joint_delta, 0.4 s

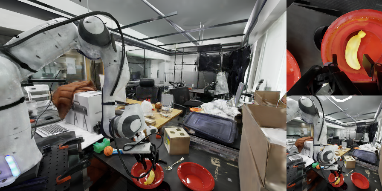R joints 6 52 -24 -129 -32 192 -11, 491 -165 89, 15 -25 -96, -54 79 -29, 48. Camera 169 -563 574, 56 80 -20, 82 -57 0

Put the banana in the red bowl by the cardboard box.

R497504503510498503499499
